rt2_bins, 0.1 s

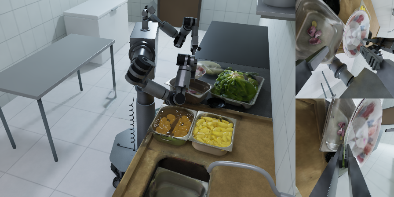R 370 -60 295, 10 66 -75, 11 74 67, 3. L 382 142 344, 0 -67 -74, 2 -74 67, 60. Base. Camera 208 -1727 1222, -8 82 -56, 100 10 0

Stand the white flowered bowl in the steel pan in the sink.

0 128 128 128 128 128 128 255 130 132 136 127 125 129 58 128 128 128
